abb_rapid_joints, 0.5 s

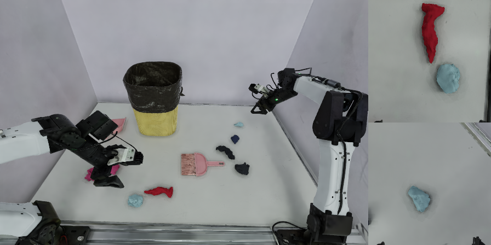R joints -3 128 116 -50 -27 -50, 542 -354 149, 43 42 -80, 78 -62 9, 66. L joints -41 65 50 -54 15 44, 155 205 145, 8 -41 -91, -100 -4 -7, 78. Camera -172 11 655, 76 -1 -65, 1 -100 2
T_ROB_R: MoveAbsJ [-3.3,127.8,115.8,-50.4,-26.5,-49.8], vmax, fine, tool0;
T_ROB_R: g_MoveTo 66.2;
T_ROB_L: MoveAbsJ [-41.3,65.3,50.0,-54.4,15.1,44.3], vmax, fine, tool0;
T_ROB_L: g_MoveTo 78.1;

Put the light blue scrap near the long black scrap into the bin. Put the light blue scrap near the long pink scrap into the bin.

T_ROB_R: MoveAbsJ [-4.5,129.8,113.6,-53.4,-27.1,-49.7], vmax, fine, tool0;
T_ROB_R: g_MoveTo 65.1;
T_ROB_L: MoveAbsJ [-43.1,65.0,46.4,-57.8,14.4,43.8], vmax, fine, tool0;
T_ROB_L: g_MoveTo 77.9;
